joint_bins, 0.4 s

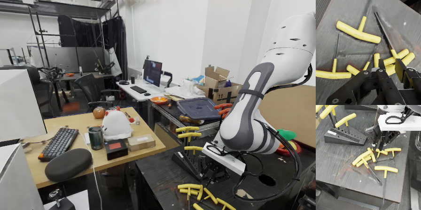R joints -19 51 30 -134 24 191 46, 483 145 106, 15 32 -94, 94 25 24, 23. Camera 251 595 618, 71 -60 -36, -64 -77 1

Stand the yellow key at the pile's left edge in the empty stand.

99 145 144 128 123 121 127 62
